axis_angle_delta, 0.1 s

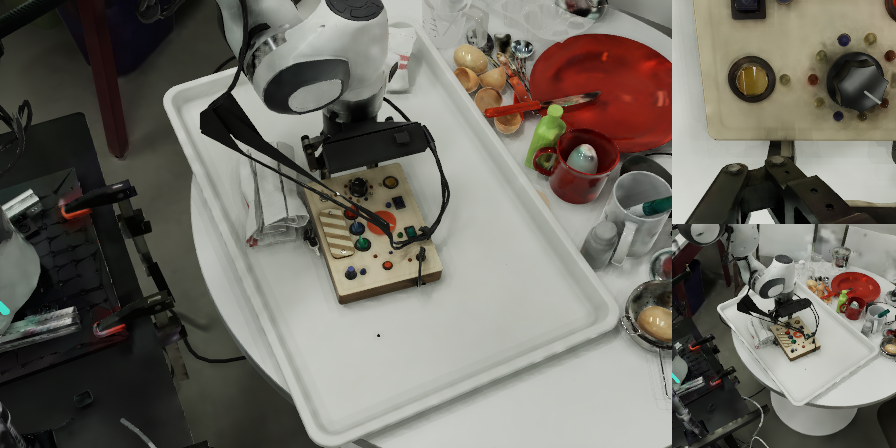R 526 1 23, 0 2 -100, -99 12 0, 61. Camera 201 -725 1060, 22 52 -83, 92 -39 0

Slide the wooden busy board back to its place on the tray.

position: -1.6 -3.9 0.1; rotation: -0.51 -0.10 0.86 1.3; gripper: 6.0
